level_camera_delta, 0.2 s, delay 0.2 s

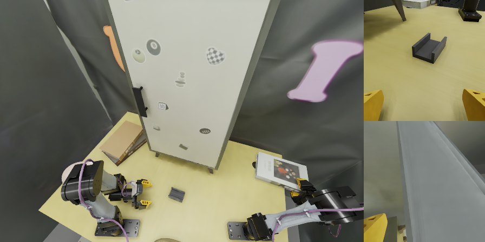R 628 865 316, -4 23 97, 0 97 -23, 73. L -179 850 265, 96 26 12, 13 -3 -99, 79. Camera 889, -1 73 68, 100 1 0

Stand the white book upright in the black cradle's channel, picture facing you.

R499499500500499500427 L500500500500500500501
